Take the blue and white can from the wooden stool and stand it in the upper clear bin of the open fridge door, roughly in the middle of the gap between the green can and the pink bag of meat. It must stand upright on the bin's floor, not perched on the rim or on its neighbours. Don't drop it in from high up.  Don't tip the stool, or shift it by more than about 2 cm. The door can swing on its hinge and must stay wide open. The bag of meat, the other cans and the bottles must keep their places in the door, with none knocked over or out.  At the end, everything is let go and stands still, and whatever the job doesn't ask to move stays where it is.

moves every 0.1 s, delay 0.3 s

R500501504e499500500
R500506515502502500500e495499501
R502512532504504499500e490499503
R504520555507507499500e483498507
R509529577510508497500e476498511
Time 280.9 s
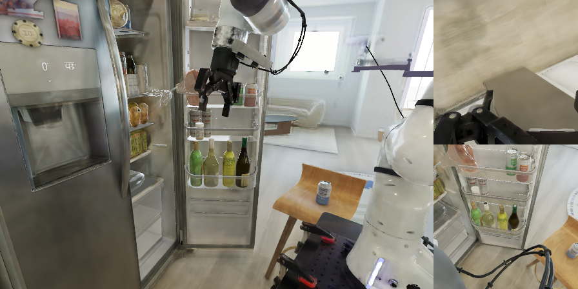C518 R500534405481596480433473431088e619457361

R516537595512510496500e470498516
R524544609514510495500e466499522
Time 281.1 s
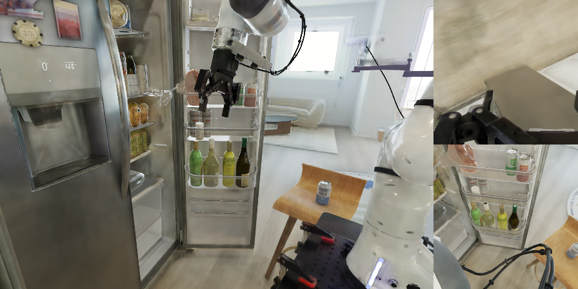C518 R500535410481597483430474433088e617457362

R534549620515510494500e464500529
R546554627515510494500e465502537
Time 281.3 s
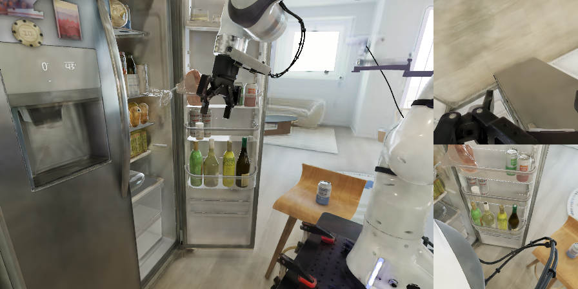C518 R502540423481598489426478436088e614456363

R536539591511506495500e475502529
R545542592510506495500e478505535
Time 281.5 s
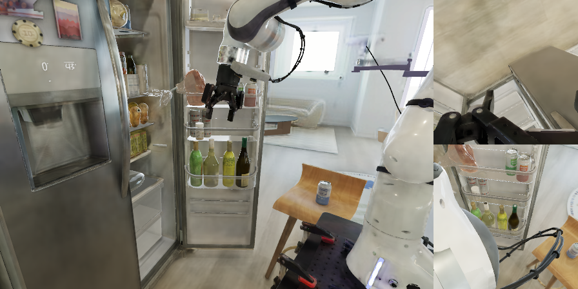C518 R507547440483599497422485440088e609456367

R557545598511506494500e481507542
R577554612513507493500e485511553
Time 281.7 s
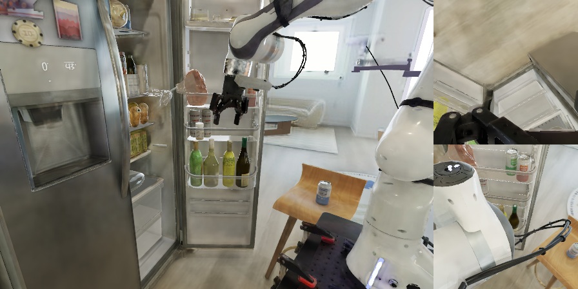C518 R515555458486599504418491444088e605457372

R562543586509504495500e489510543
R573549585509504495500e495514550
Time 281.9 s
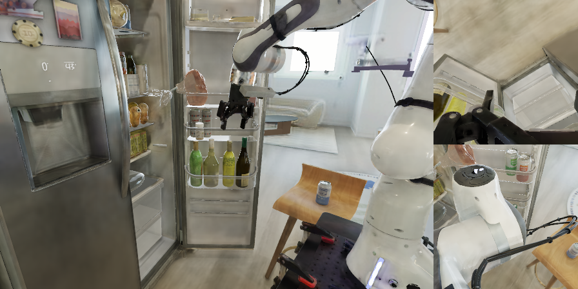C518 R522561470488599510416495446088e602457377

R583553583509503495500e504518556
R604562588510503496500e516523564
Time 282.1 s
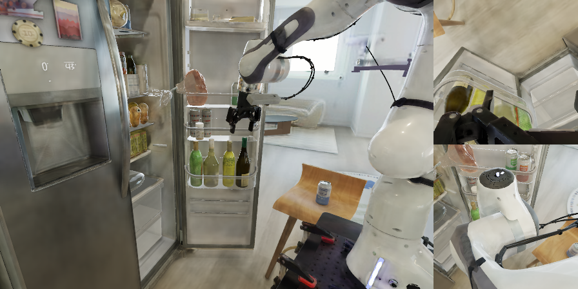C518 R535569486492598516413501450088e601459383

R582550566507502497500e516519552
R587555558506502499500e525524554
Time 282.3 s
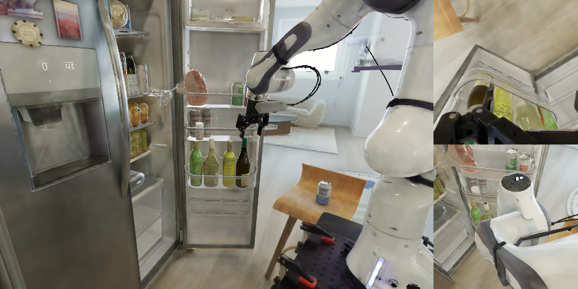C518 R544575496495598520412505452088e600461390

R586556549507501501500e535528552
R599561545508500502500e548533552
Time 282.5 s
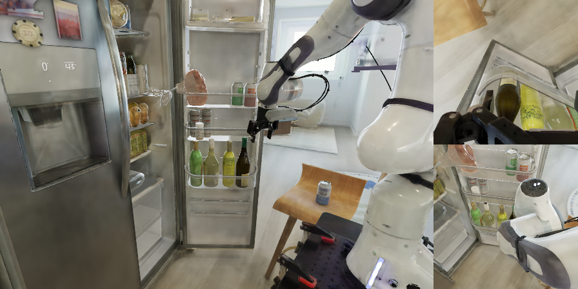C518 R563585508498597524411509455088e603463398

R611567538509501504500e561539550
R610567527510501506500e570543543
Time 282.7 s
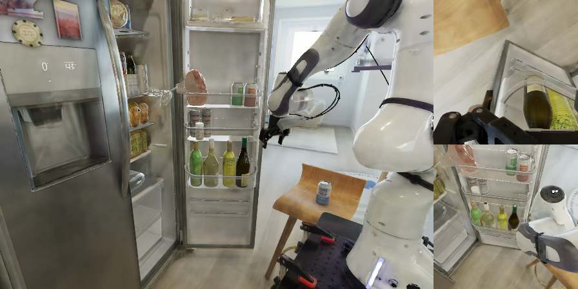C518 R575593515499596527410511457088e607467406

R601562517510501508500e576546534
R589555507511501510500e578547522
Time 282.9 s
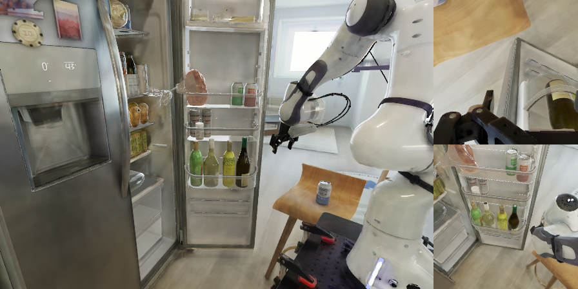C518 R592602520498595531410512459088e614471412

R578545501512502511500e578546511
R569537497514502511500e575545501
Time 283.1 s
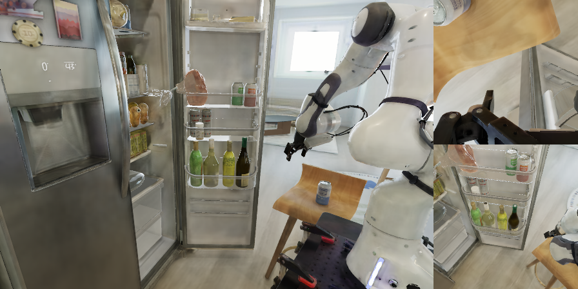C518 R610613522496594535409511461088e625477418

R561529494515503511500e570543493
R553522492515503511500e564541487
